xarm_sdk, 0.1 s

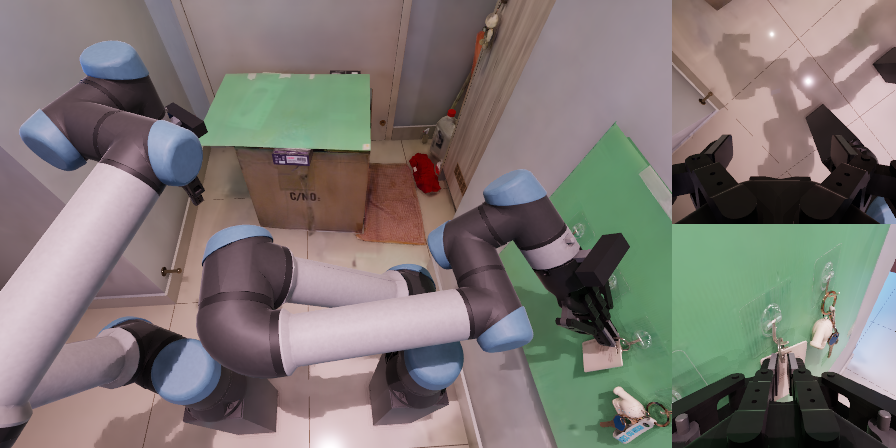R -18 -487 296, -65 -54 -53, -64 77 0, 9. L 327 257 298, 1 2 -100, -66 -75 -2, 85. Camera -161 -45 847, 57 -3 -82, -6 -100 -1
right.set_servo_cartesian([-18.1, -486.7, 295.6, -180.0, -57.8, -140.1])
right.set_gripper_position(91)
left.set_servo_cartesian([326.8, 256.8, 298.4, -179.1, 0.3, -41.0])
left.set_gripper_position(849)

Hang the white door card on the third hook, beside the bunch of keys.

right.set_servo_cartesian([-14.0, -484.1, 297.1, -180.1, -57.8, -140.0])
right.set_gripper_position(90)
